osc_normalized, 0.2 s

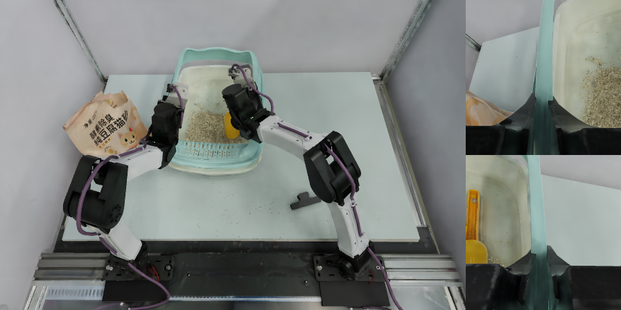R 508 -51 167, 92 -24 -31, -12 -92 36, 9. L 476 240 164, 97 10 -21, 2 -93 -36, 11. Camera -174 5 949, 51 3 -86, 1 -100 -3

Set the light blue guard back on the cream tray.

[-0.001, -0.005, -0.075, 0.000, 0.000, 0.000, 1.00, -0.003, -0.001, -0.072, 0.010, -0.005, 0.015, 1.00]
